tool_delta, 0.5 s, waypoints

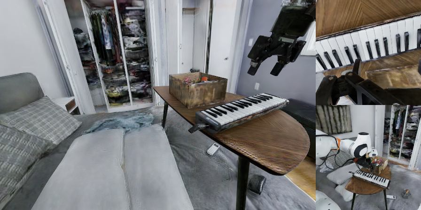R 323 98 419, -15 97 19, -97 -10 -24, 87. Camera 258, -2 41 91, 100 4 0

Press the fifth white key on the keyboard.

R543611568494522481500
